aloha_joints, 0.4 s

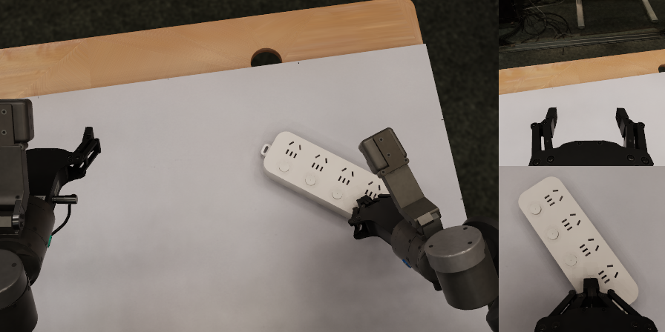R joints -7 34 -26 -121 54 59 -34, 360 -154 63, 51 18 -84, 33 -94 0, 0. L joints 7 17 -1 -126 -20 62 2, 470 228 206, 81 -13 -58, -16 -99 -1, 72. Camera 156 39 1050, 27 -4 -96, -15 -99 0
[0.118, 0.296, -0.014, -2.191, -0.355, 1.084, 0.039, 1.00, -0.123, 0.594, -0.451, -2.104, 0.942, 1.037, -0.595, 0.00]

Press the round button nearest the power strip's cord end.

[0.118, 0.296, -0.014, -2.191, -0.355, 1.084, 0.039, 1.00, -0.104, 0.671, -0.521, -2.092, 1.008, 0.944, -0.630, 0.00]
